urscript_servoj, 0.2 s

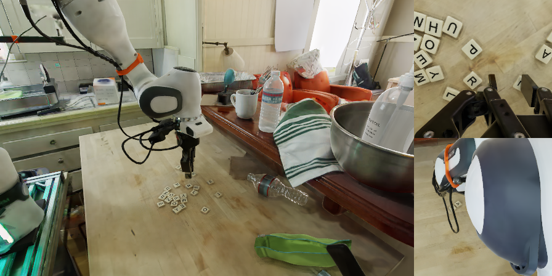R joints -1 15 -2 -136 -1 151 28, 508 -30 29, 0 -1 -100, 51 86 -1, 36. Camera 307 -601 478, 38 80 -46, 91 -42 1
servoj([-0.0208, 0.2588, -0.0355, -2.3708, -0.0162, 2.6420, 0.4894])
rq_move(151)

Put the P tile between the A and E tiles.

servoj([-0.0776, 0.1787, -0.0006, -2.4615, -0.0094, 2.6482, 0.2001])
rq_move(153)
